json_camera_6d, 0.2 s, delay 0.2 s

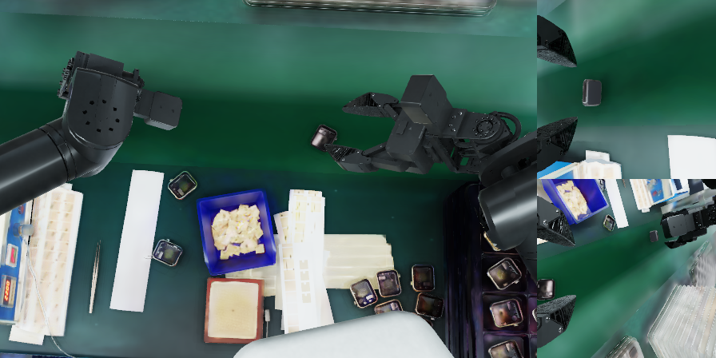R 105 -78 957, -71 -16 68, 43 -87 25, 63. L -329 -108 1066, -41 11 90, -18 96 -20, 63. Camera 1089, 0 -25 -97
{"right": {"position": [0.105, -0.078, 0.957], "rotation": [-0.550, -0.472, -0.689, 0.432, -0.867, 0.249], "gripper": 0.063}, "left": {"position": [-0.329, -0.108, 1.066], "rotation": [0.892, 0.245, 0.379, -0.180, 0.963, -0.199], "gripper": 0.063}}

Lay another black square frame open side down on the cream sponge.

{"right": {"position": [0.105, -0.078, 0.957], "rotation": [-0.549, -0.473, -0.689, 0.433, -0.866, 0.249], "gripper": 0.064}, "left": {"position": [-0.335, -0.101, 1.085], "rotation": [0.859, 0.317, 0.402, -0.237, 0.942, -0.237], "gripper": 0.064}}
